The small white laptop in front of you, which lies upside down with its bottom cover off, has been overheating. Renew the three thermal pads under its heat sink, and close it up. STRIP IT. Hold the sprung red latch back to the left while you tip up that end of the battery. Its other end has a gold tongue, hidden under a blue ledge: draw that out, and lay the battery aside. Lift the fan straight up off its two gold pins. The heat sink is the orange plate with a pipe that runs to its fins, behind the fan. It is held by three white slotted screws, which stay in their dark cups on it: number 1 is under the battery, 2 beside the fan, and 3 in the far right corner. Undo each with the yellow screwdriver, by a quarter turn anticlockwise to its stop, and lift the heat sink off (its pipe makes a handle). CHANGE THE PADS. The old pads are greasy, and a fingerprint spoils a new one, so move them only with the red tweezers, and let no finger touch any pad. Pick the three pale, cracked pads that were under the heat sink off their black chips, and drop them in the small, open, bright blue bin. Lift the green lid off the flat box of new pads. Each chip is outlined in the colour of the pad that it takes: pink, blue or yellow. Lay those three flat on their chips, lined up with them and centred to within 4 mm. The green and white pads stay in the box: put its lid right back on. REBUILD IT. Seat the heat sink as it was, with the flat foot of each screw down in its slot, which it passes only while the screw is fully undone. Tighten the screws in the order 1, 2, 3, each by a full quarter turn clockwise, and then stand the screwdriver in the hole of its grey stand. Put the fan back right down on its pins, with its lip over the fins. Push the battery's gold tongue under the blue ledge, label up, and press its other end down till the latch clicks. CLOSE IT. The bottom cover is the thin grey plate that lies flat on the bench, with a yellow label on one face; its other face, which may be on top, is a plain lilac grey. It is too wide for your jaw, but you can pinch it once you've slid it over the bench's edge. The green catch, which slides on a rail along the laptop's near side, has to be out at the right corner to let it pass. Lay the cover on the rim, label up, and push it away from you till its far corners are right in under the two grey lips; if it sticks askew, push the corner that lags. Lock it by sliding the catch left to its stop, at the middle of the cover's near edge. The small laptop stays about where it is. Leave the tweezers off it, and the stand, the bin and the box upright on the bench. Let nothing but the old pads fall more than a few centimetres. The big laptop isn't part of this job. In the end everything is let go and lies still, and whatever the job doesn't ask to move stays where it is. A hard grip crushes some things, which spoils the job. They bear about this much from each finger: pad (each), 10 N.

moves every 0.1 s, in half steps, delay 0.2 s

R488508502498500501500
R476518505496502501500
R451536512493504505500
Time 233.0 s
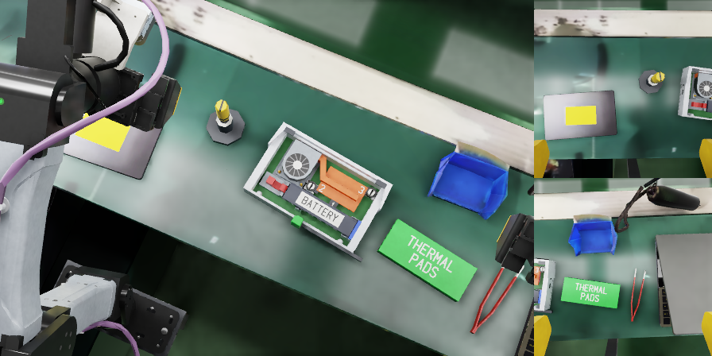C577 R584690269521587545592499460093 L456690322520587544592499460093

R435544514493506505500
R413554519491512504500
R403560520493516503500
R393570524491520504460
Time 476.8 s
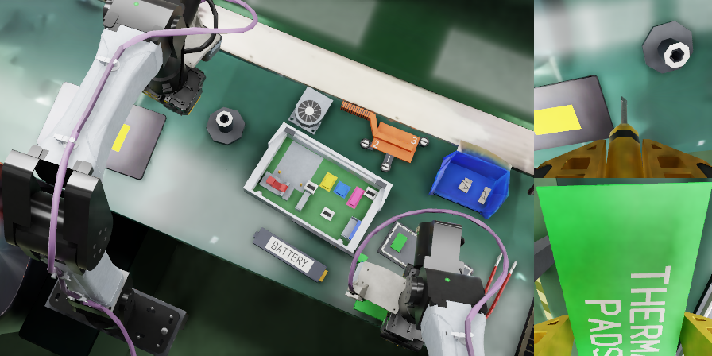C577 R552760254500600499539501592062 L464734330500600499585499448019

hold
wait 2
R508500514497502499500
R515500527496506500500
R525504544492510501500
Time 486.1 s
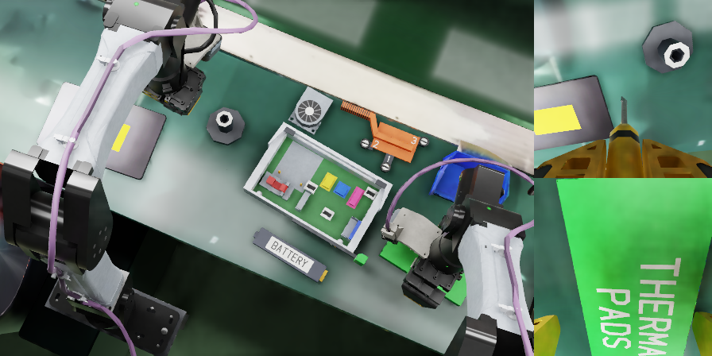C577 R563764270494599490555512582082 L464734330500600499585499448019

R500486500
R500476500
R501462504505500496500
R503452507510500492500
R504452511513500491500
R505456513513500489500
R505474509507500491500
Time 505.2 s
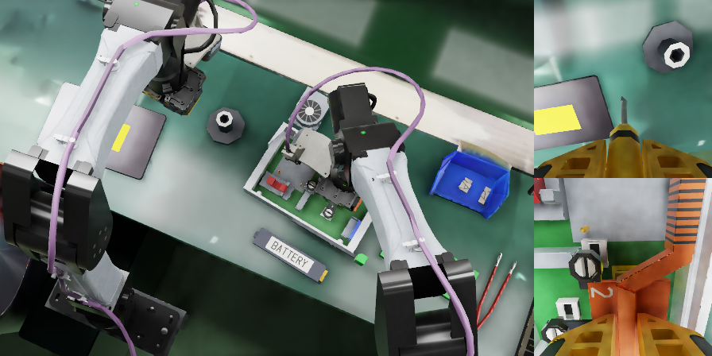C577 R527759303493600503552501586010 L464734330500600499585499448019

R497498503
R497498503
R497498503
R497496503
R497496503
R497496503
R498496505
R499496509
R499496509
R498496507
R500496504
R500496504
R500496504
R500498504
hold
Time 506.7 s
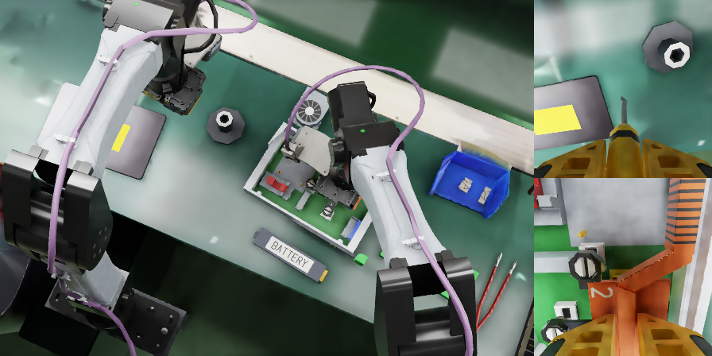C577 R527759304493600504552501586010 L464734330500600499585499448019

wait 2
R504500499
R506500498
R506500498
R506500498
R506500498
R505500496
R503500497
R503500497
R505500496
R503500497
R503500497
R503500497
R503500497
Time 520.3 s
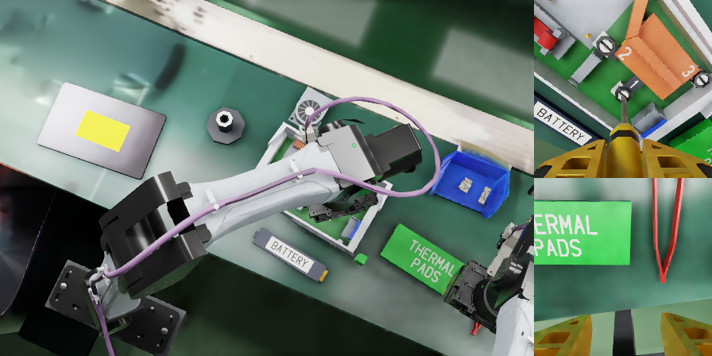C577 R573744255499600500585500448040 L523746292502600499597498524019

L500506500
L500508500499500503490
L500512500
L500514500498500505490
L500514500
L500514500
L500514500
L500514500
L497514499
L497510499
L497504497
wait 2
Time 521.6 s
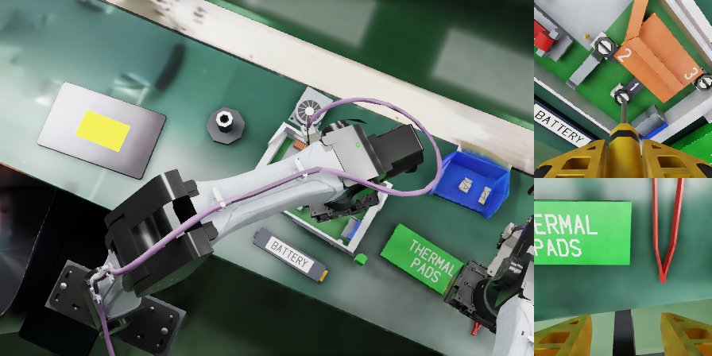C577 R573744255499600500585500448040 L523748292501600498597500524019

hold
L497504499501512502490
L499506498501524502490
L499506498501552502490
L500506500501576502490
L498504501501602502490
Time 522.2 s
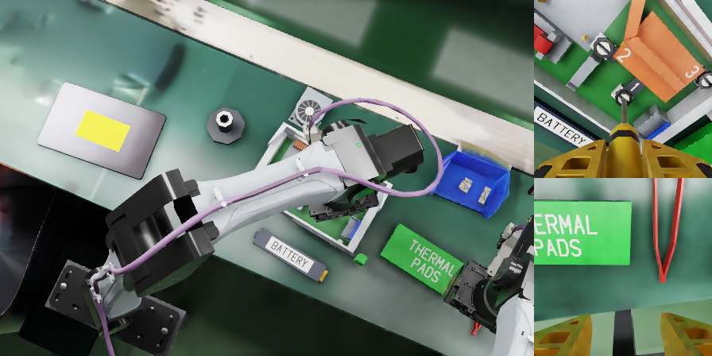C577 R573744255499600500585500448040 L523748292500600498599500515018

L498504501501618502490
L498504501501630502490
L498504501501636502490
L499504503501638502490
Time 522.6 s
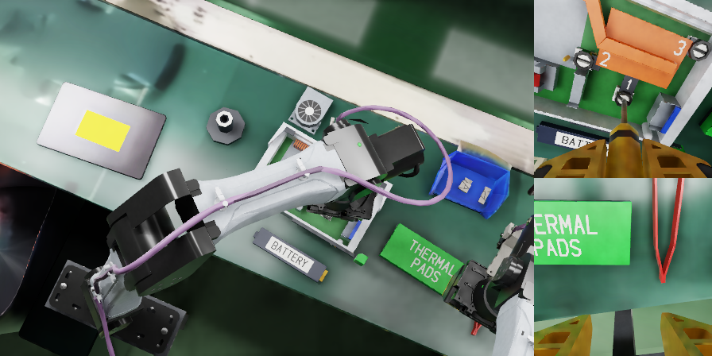C577 R573744255499600500585500448040 L523748292500600498594499466018

L499504503501640502490
L499504503503634501490
L499504503503628501490
L499504503503610501490
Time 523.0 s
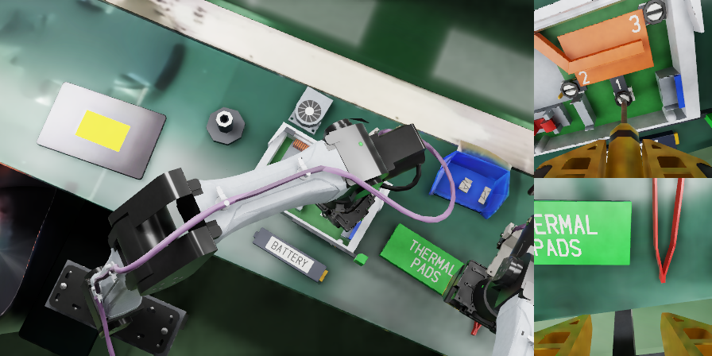C577 R573744255499600500585500448040 L523748293499600498554498416018

L499504503503596501490
L499504503504570500490
L499504503504550500490
L499504503504530500490
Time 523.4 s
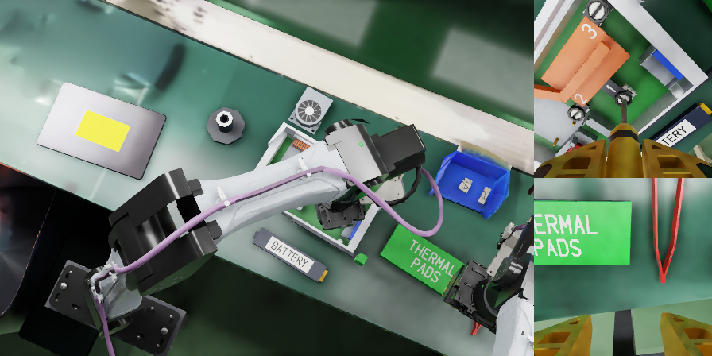C577 R573744255499600500585500448040 L523748292499600498514498401018

L499504503504518500490
L499504503504514500490
L499504503504512500490
L500504504504510500490
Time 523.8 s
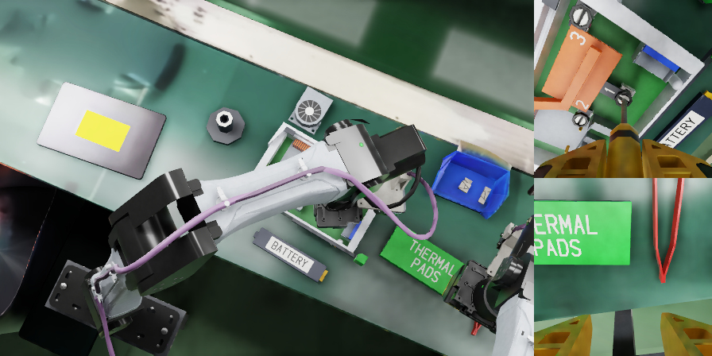C577 R573744255499600500585500448040 L523748292499600498502498400018

L500504504504508500490
L500504504504506500490
L500504504504504500490
L500504504
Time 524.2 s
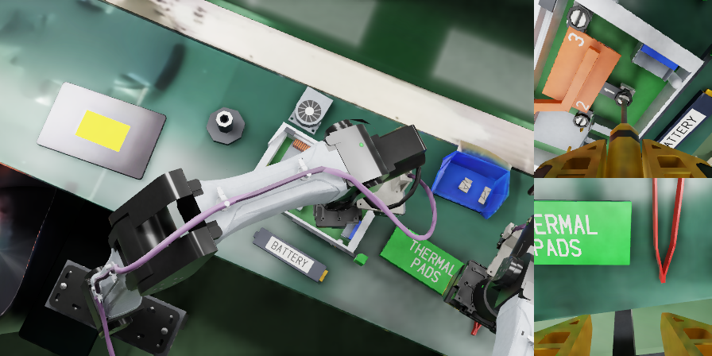C577 R573744255499600500585500448040 L523748292499600498499498400018

L500504504
L497504503
L497504503
L497504503
L497504503
L497504503
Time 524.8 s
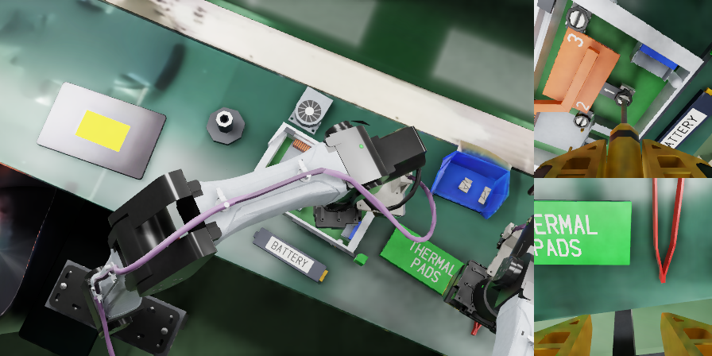C577 R573744255499600500585500448040 L523748292499600498498498400018

L497502503503484501490
L497500503503466501490
L497494503503466501490
L498486505504472499490
L500480504504478494490
L502474506503480492490
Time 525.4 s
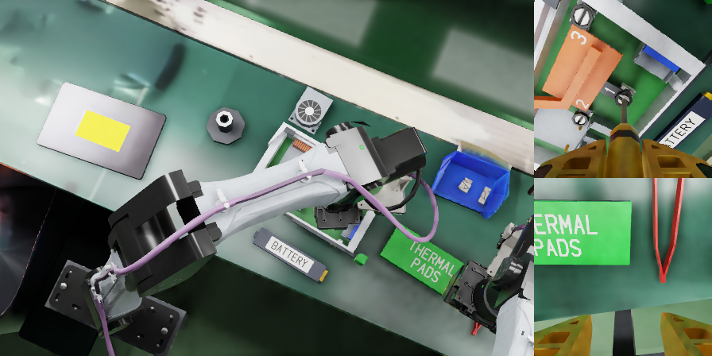C577 R573744255499600500585500448040 L523748292499600499504499400018

L502462506502480495490
L502448506502482499490
L500444511500468500490
L499442513500452500490
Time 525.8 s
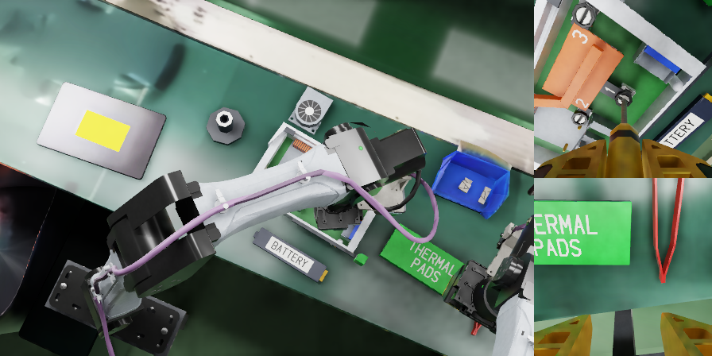C577 R573744255499600500585500448040 L523747292499600499505499400018

L495450519499424498490
L488462520499400496490
L480476521494376496490
L478478521493360494490
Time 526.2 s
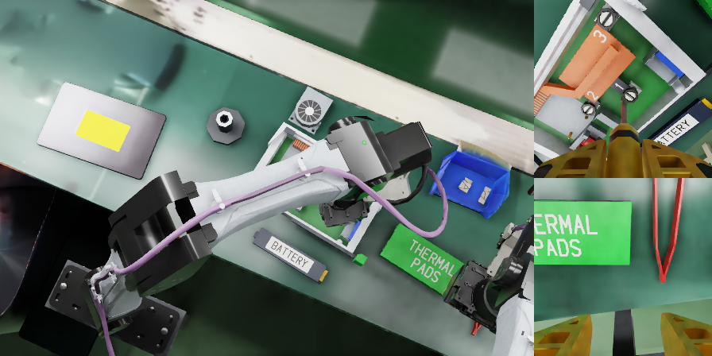C577 R573744255499600500585500448040 L524744295499600502524502403018

L479478519493356494490
L480480516493354492490
L484478515494362490490
L487478511494368490490
